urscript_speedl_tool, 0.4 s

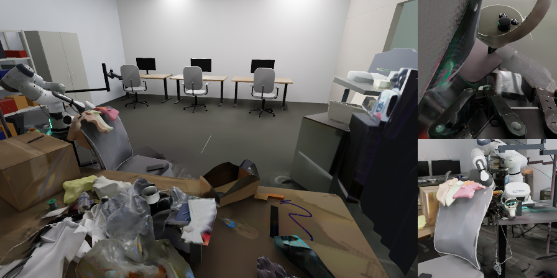R -1034 722 1854, 16 54 83, 99 -6 -16, 44. Camera 867, 0 41 91, 100 0 0

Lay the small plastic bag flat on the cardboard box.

speedl(in_tool([0.048, 0.005, -0.016, 0.06, 0.00, 0.02]), a=5)
rq_move(69)
